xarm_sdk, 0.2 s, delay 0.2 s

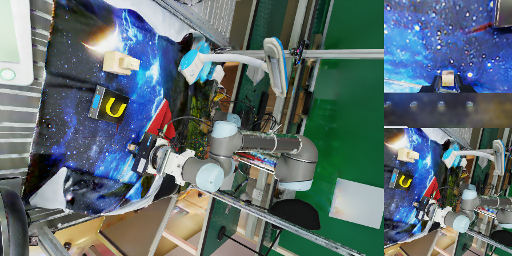R 552 135 18, 0 0 -100, -27 -96 0, 23. Camera 1069 -52 650, -81 10 -58, -59 -17 79
arm.set_servo_cartesian([552.3, 134.9, 18.3, -179.8, 0.0, -15.6])
arm.set_gripper_position(183)

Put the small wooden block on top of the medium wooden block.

arm.set_servo_cartesian([552.0, 134.9, 19.5, -179.9, 0.1, -15.6])
arm.set_gripper_position(0)
